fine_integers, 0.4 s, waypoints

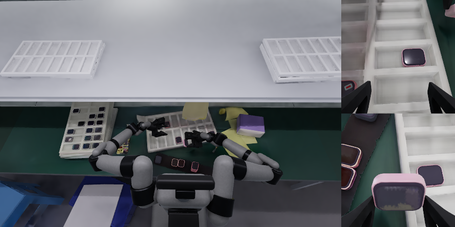R 346 -50 111, -2 67 -74, 100 8 4, 49. L 433 99 116, 5 -80 -60, -99 -9 4, 59. Camera -109 26 1220, 52 3 -85, 2 -100 -3
34608,-5033,11123,-17031,-18804,-7062,4908,43254,9907,11611,17597,-15728,8300,5884

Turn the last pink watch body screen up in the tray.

35563,-4983,9610,-19336,-22799,-2705,708,49718,13149,8824,21303,-18372,4438,6004
